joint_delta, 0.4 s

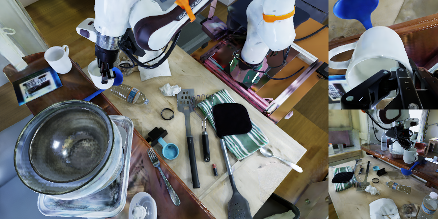R joints -24 11 5 -104 3 135 -7, 662 -226 289, 34 -7 -94, 25 97 2, 11. Camera 784 248 917, -29 -34 -89, -75 66 0

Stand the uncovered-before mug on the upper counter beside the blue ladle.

R506628478711461415555489
